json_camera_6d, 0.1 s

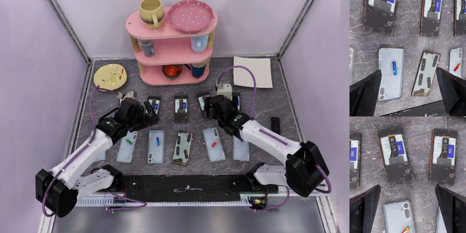R 196 -38 968, 3 -47 88, 100 -3 -5, 85. L -117 20 931, 29 -23 93, 88 -31 -35, 85. Camera 989, -4 -46 -89
{"right": {"position": [0.196, -0.038, 0.968], "rotation": [-0.054, -0.880, -0.472, 0.998, -0.035, -0.049], "gripper": 0.085}, "left": {"position": [-0.117, 0.020, 0.931], "rotation": [-0.367, -0.924, -0.111, 0.883, -0.308, -0.355], "gripper": 0.085}}

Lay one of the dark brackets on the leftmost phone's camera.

{"right": {"position": [0.186, -0.002, 0.975], "rotation": [0.099, -0.933, -0.346, 0.993, 0.116, -0.031], "gripper": 0.085}, "left": {"position": [-0.083, 0.022, 0.936], "rotation": [-0.257, -0.966, 0.014, 0.922, -0.249, -0.298], "gripper": 0.085}}
